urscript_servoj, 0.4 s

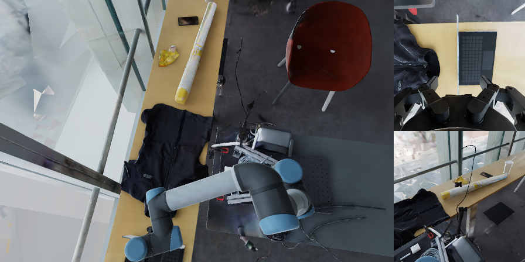R joints -155 -59 78 -109 -89 205, 566 418 274, -1 1 -100, 0 100 1, 84. Camera 379 297 1513, 6 -33 -94, -99 -17 0
servoj([-2.7026, -1.0242, 1.3600, -1.9028, -1.5549, 3.5800])
rq_move(2)

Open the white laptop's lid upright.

servoj([-2.7033, -1.0420, 1.3188, -1.8469, -1.5562, 3.5804])
rq_move(1)
